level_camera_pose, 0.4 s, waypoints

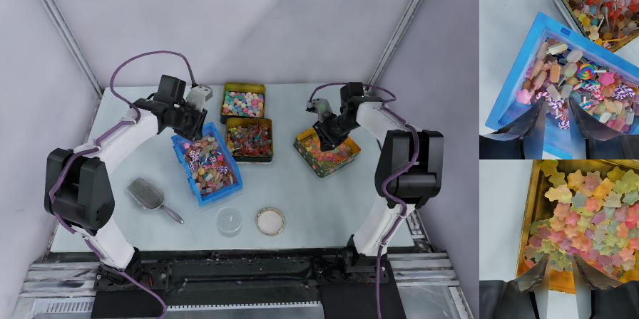R 292 773 539, -31 91 29, 71 2 71, 22. L -129 702 534, 40 77 50, 82 -5 -58, 20. Camera 859, 0 85 53, 100 -1 0
R573693385469591529571502571022 L468675383540577550582495442020

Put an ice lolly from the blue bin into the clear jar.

R573696386467591526569505572022 L471681388534584542573504432019
